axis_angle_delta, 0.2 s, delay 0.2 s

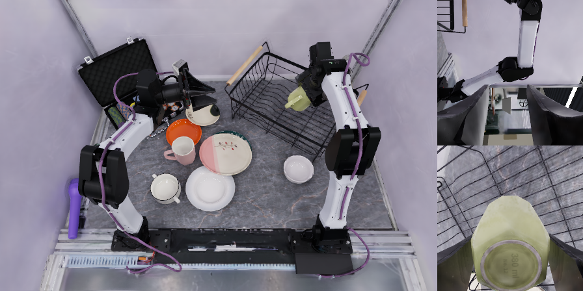R 500 -291 198, 47 -25 -84, -81 -50 -31, 78. L 371 55 348, 20 -98 2, 3 3 100, 40. Camera -154 7 969, 49 3 -87, 2 -100 -3

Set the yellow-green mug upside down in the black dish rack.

right position: -3.0 -5.6 -6.2; rotation: -0.68 0.73 -0.08 20.3; gripper: 3.7
left gripper: 4.0
